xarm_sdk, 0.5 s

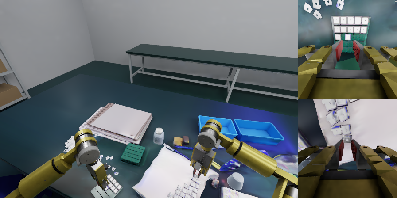R 472 -260 51, 0 0 -100, 68 73 0, 19. L 409 235 64, 1 0 -100, -64 -77 0, 27. Base. Camera 55 2 809, 83 0 -55, 0 -100 0
right.set_servo_cartesian([472.5, -260.1, 51.5, 179.9, 0.0, 137.2])
right.set_gripper_position(193)
left.set_servo_cartesian([408.9, 234.7, 64.5, -179.8, -0.3, -39.8])
left.set_gripper_position(272)
base.move(0.0, 0.0, 0.0)

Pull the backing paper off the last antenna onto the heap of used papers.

right.set_servo_cartesian([474.9, -261.4, 58.5, 179.9, 0.0, 137.2])
right.set_gripper_position(62)
left.set_servo_cartesian([428.8, 205.8, 76.8, -183.2, -6.3, -36.2])
left.set_gripper_position(146)
